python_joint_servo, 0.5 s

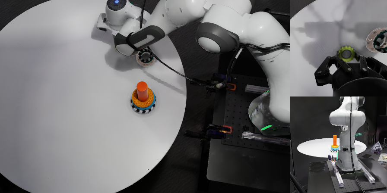R joints -25 49 5 -97 -4 146 -60, 619 -233 7, 0 0 -100, -66 75 0, 65. Camera 413 429 1489, 5 -29 -96, -99 -15 0
arm.servo_j([-0.438, 0.851, 0.086, -1.697, -0.064, 2.552, -1.041])
arm.gripper.move(0.065)

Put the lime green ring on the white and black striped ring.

arm.servo_j([-0.451, 0.678, 0.098, -1.802, -0.052, 2.484, -1.047])
arm.gripper.move(0.024)
